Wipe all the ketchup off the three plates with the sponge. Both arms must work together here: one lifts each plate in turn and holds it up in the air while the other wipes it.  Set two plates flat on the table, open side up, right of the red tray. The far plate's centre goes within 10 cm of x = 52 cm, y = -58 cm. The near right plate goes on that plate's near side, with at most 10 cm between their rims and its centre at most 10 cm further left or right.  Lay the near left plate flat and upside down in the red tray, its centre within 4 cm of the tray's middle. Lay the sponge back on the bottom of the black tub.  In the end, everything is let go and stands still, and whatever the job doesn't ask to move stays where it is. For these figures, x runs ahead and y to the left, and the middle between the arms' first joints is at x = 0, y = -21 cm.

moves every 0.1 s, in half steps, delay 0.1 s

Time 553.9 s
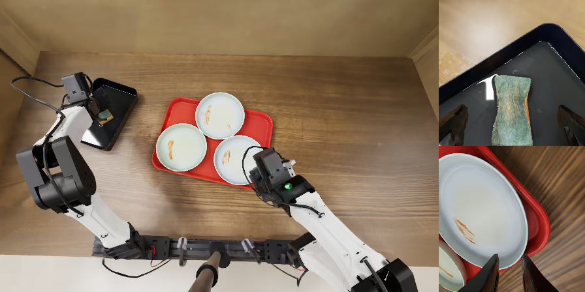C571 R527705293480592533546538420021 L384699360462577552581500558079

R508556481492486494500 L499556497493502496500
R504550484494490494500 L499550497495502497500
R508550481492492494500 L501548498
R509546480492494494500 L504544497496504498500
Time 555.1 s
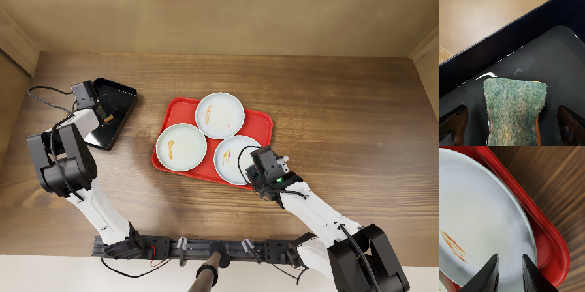C571 R526715297479592532550538422021 L381714362462577551581501559079

R510524473493496496500 L506512494
R510522476494496494500 L506510494
R511522474494496494500 L506510494
R509518480494496494500 L506510494
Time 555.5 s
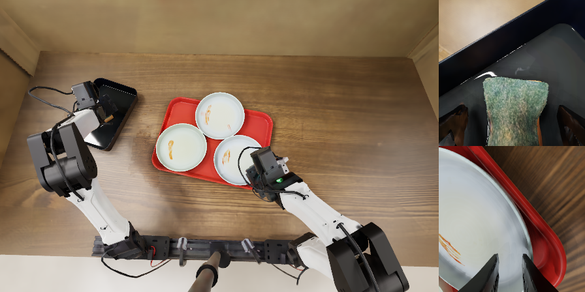C571 R526716296479593531550538422021 L381715362462577551581501559079

R508516481495496497500 L506510494
R507512483495498497500 L506510494
R506512485495498497500 L506510494
R505508491 L504508493
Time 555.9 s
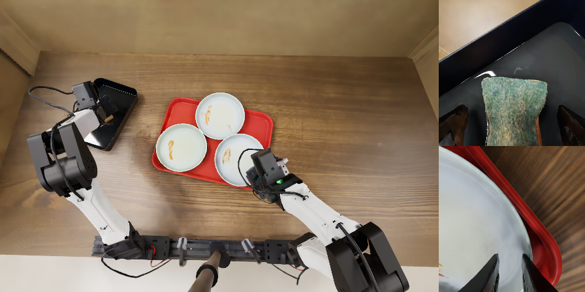C571 R526717295479593530551537423021 L381715362462577551582502558079

R504506493 L504508493
R504506493 L504508493
R504506493 L504508493
R503504495 L502504496
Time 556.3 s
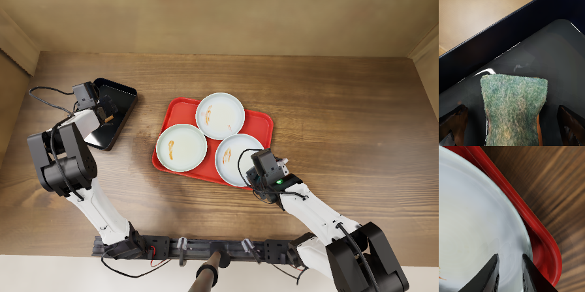C571 R526717295479593530552537423021 L381715362463578550582502558079

R502502496
R502502496
hold
hold
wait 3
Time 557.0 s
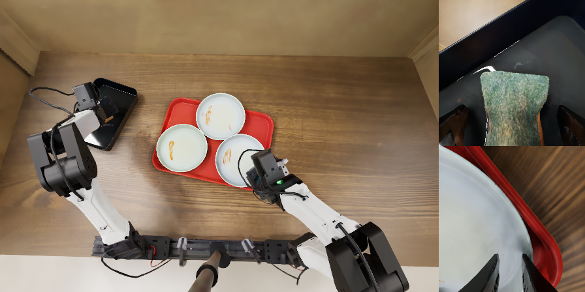C571 R526717294479593530552536423020 L381716362463578550582502558079

hold
hold
R502500501500502500480 L500500500500500500460
R502500501500502500480 L500500500500500500460
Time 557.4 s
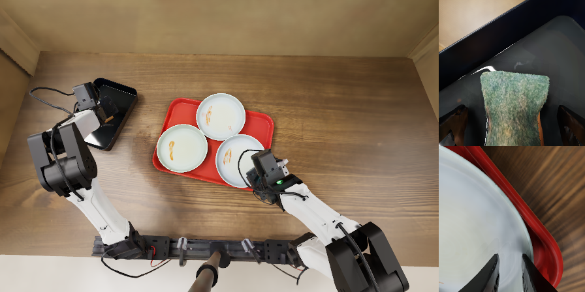C571 R527718293479594528552535422013 L381716362463578550582502558068

R497494510 L500500500500500500460
R495492513 L500500500500500500460
R493492512 L500500500500500500461
R494492511 L500498500500500500461
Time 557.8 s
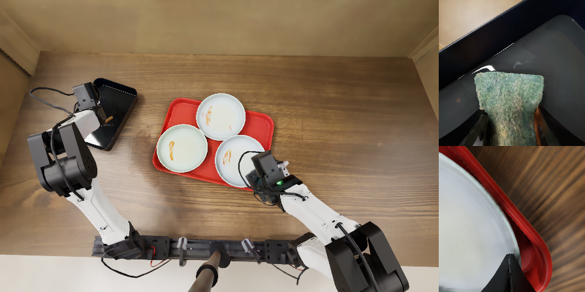C571 R527718292480594527552534422000 L382716362463578550582502558041

R496492512 L500498500500500500461
R491476522510500503500 L498480508504500500490
R484460534515500506500 L494458515510500503490
R476422553524498510500 L492412528518500505490
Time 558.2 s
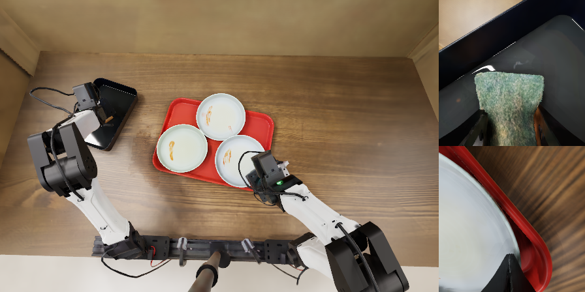C571 R527718292480594527552534421000 L382716362463578550582502558041

R470386570531498514500 L488366539525500509490
R474382561526490511500 L500342530521504507490
R481408549520490509500 L498348533523504508490
R489426533510484503500 L509350525520508506490
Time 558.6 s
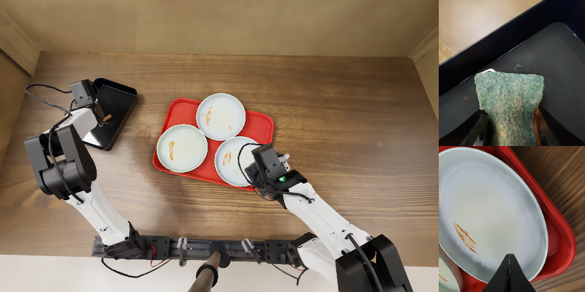C571 R525708297478592532552539424000 L382710361463578550582501557041

R494440528503470499500 L531376505510516503490
R491442538500458500500 L551390489504524502490
R483450552504450502500 L567398488505530503490
R479454557507444504500 L584414483505536503490
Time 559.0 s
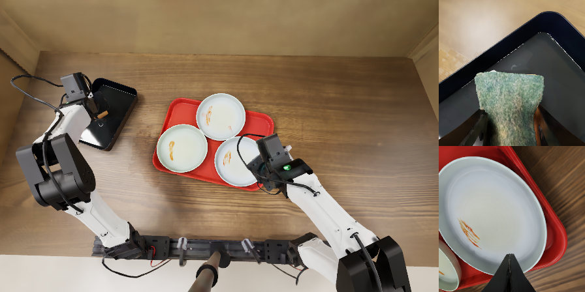C571 R527704299479595524561532427000 L385699359467580551585501553041

R476456553512452507500 L574440480504532502490
R477454556511452508500 L577452480504534502490
R478454559510450507500 L581452480506536501490
R480458555511456508500 L571448486508532502490
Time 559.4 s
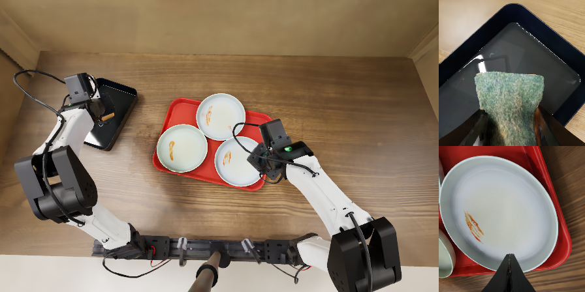C571 R527701304475596516575529441000 L396695355476581554592502539041

R478458554511454508500 L576442488511534501490
R481456553510450507500 L583442485511538501490
R481460553511458508500 L571446486511532501490
R482462547512462511500 L577444487511534501490
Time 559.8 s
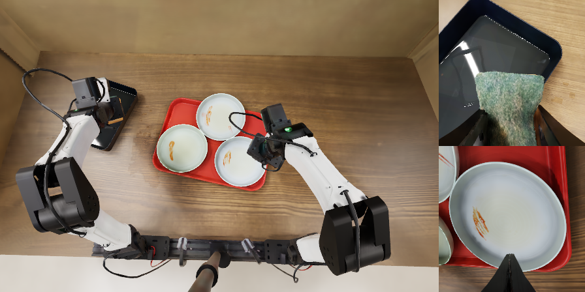C571 R526699310473596508586528456000 L407692352485580558597501524041

R484462539509464509500 L582446482511538501490
R485464537509472509500 L572452484508532502490
R484468534513480509500 L576450481509534500490
R486472526512488511500 L582450478509536500490
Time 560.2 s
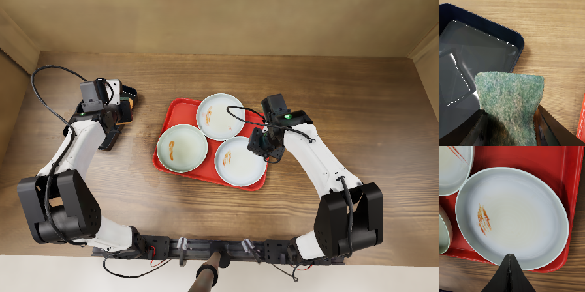C571 R525698312472596503591528469000 L417690349495580560600500508041

R488472523510492510500 L572454479509532500490
R488474523509494509500 L578450480511534501490
R488474523509496509500 L581452475509536500490
R490478519508496506500 L571456477509532500490
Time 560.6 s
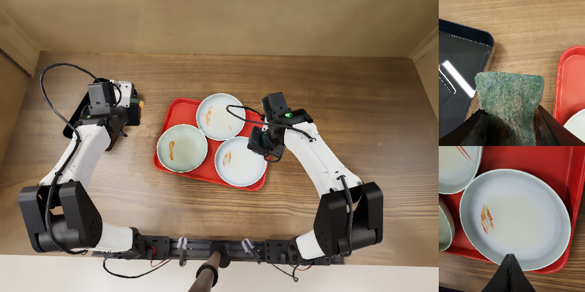C571 R524696314470595504591530472000 L427687346504580560600500493040

R493488510504498505500 L576454477509534500490
R497494505 L582456473507538499490
R498498504 L574458476507532499490
L577456475510534498490
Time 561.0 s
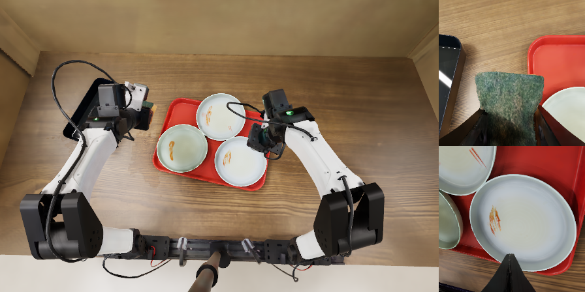C571 R523694315467594505591533474000 L438685342514580559597500477041

L581456471510536498490
L570458474508532498490
L574458471508534498490
L579456470508536498490
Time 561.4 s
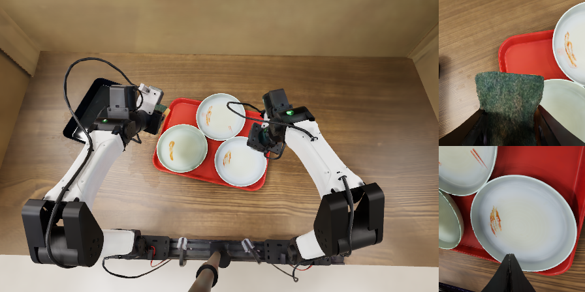C571 R523694315467594505591533474000 L449684339523580556592500462041

L572454475508532498490
L575452474511534497490
L579448474512536495490
L569446480512532495490
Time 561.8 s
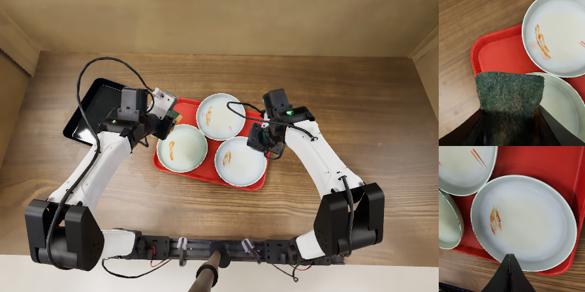C571 R523694315467594505591533474000 L459684334531581549585499448040

L575446479512534495490
L581444480514538494490
L570442487514532494490
L575444488513534493490
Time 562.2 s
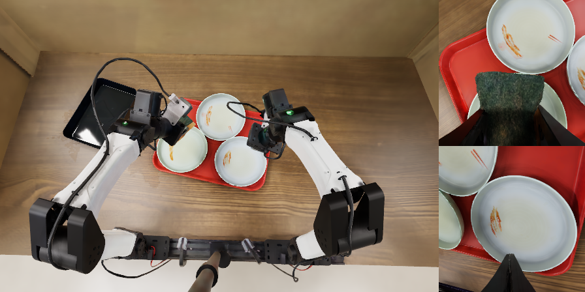C571 R523694315467594506591533474000 L469684329539582542576498434040

L580450486513538493490
L569456489513532493490
L574468485508534493490
L576474484507536495490
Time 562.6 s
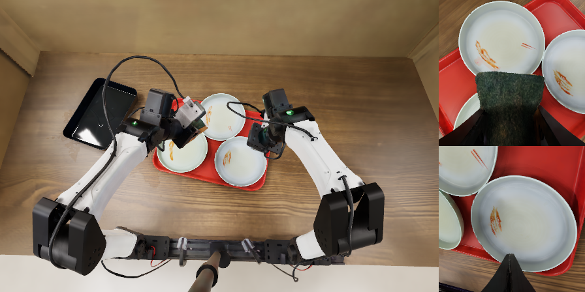C571 R523694315467594506591533474000 L478682326546580538564499424040

L568472486507532495490
L564470486507530495490
L559466491508528493490
L562468490508528493490
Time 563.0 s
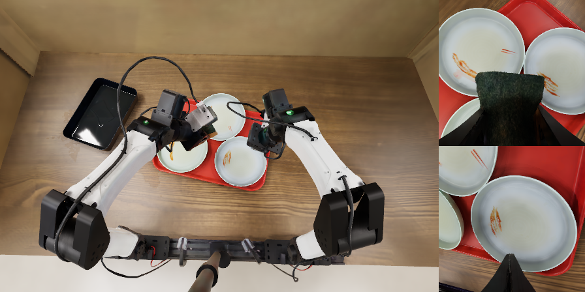C571 R523694315467594506591533474000 L487683323551580530553498415040

L555470491506526494490
L541468495506518494490
L538466497506516492490
L536466496506514492490
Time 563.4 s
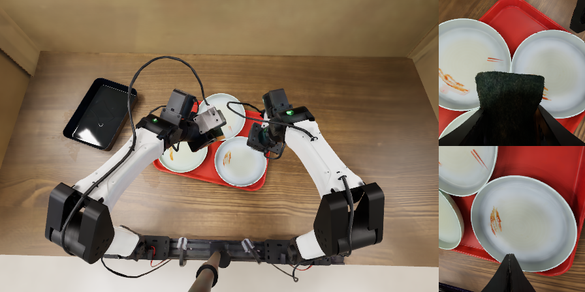C571 R523694316467594506591533474000 L492683321554580525545498411040

L538468497506516492490
L538468497506516494490
L538468497506514494490
L539468496506514492490
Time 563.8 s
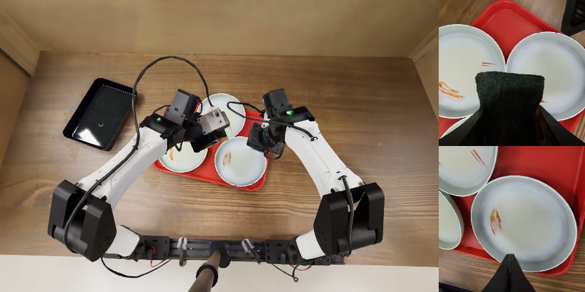C571 R523694316467594506591533474000 L495683320555580522540498408040

L533468497506512492490
L527468501506510492490
L523466503506508492490
L522464505506508492490
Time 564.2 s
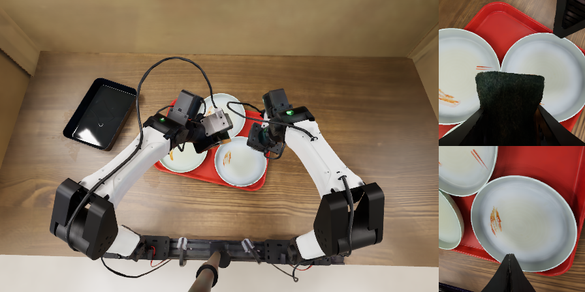C571 R523694316467594506591533474000 L497684319556580520537498407040

L522464505506508492490
L520466504506506494490
L516474500505506496490
L510484498
